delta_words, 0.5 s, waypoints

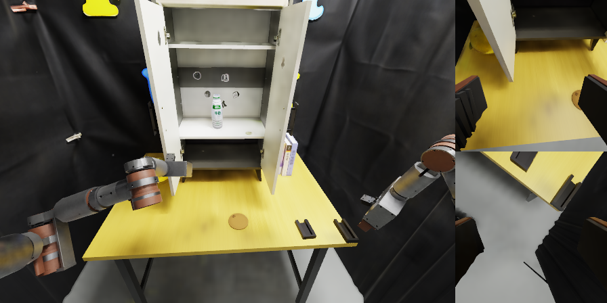R 455 502 435, -1 96 27, 78 -16 61, 72. L -185 412 570, 1 62 79, 100 0 -1, 72. Base. Camera 772, 0 50 86, 100 0 0

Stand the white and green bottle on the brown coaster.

R tipaway 0 L right 67 up 25 away 98 tipaway 21 B500500500
